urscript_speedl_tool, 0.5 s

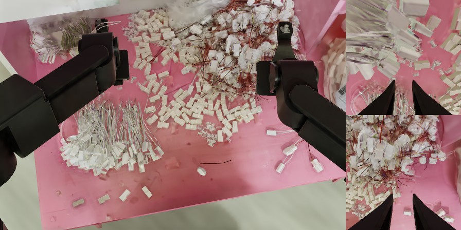R 211 940 402, 0 93 37, 100 1 -1, 29. L -145 1013 428, -2 100 1, 100 2 9, 24. Camera 1053, 0 95 33, 100 0 0

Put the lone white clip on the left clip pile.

speedl(in_tool([0.000, 0.000, 0.000, 0.00, 0.00, 0.00]), a=5) # right
rq_move(179) # right
speedl(in_tool([-0.001, 0.007, 0.012, 0.00, 0.00, 0.00]), a=5) # left
rq_move(188) # left
